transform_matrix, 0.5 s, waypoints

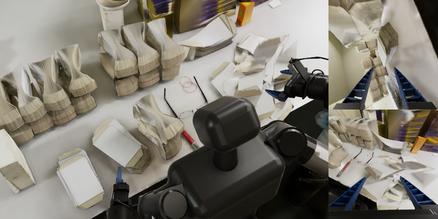R 236 -409 180, 74 32 -59, 37 -93 -4, 101. L 244 255 68, 85 -42 -30, -18 31 -93, 58. Camera -317 385 1667, 39 -23 -89, -50 -87 0
right matrix: 0.559 0.372 0.741 0.236 0.189 -0.927 0.323 -0.409 0.807 -0.041 -0.589 0.180; gripper: 0.101
left matrix: -0.487 -0.180 0.855 0.244 -0.854 0.306 -0.421 0.255 -0.185 -0.935 -0.303 0.068; gripper: 0.058

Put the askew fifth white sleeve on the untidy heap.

left matrix: -0.464 -0.155 0.872 0.257 -0.862 0.308 -0.403 0.246 -0.207 -0.938 -0.277 0.075; gripper: 0.059
